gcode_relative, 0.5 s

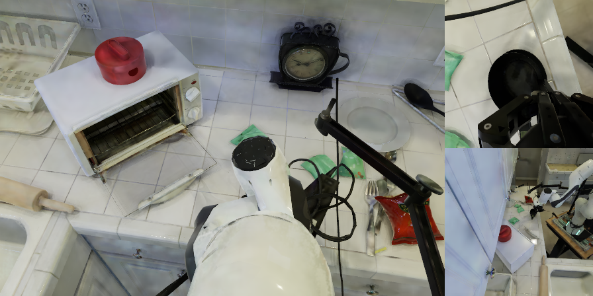R 289 -337 68, -2 -31 -95, -61 76 -23, 3. Camera 18 -66 840, 55 -23 -80, -38 -92 0

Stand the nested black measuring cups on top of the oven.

G91 G1 X0.3 Y0.0 Z0.0 A-0.2 B-0.1 C-0.1 S35.3
